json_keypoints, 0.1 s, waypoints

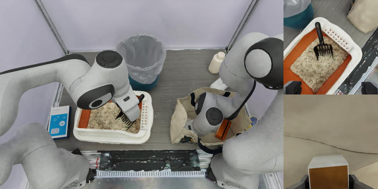R 169 -234 26, 7 8 -99, -14 99 7, 35. L 200 111 320, 2 1 -100, -80 -60 -2, 78. Camera -123 15 956, 50 2 -86, -1 -100 -3
{"right": {"points": [161.2, -242.7, 145.2, 173.1, -260.6, 24.1, 165.7, -206.6, 27.7]}, "left": {"points": [197.3, 109.3, 439.9, 160.6, 81.3, 318.8, 239.0, 140.1, 321.1]}}

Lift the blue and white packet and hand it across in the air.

{"right": {"points": [166.3, -259.1, 180.7, 186.1, -274.4, 60.6, 173.7, -225.1, 63.1]}}
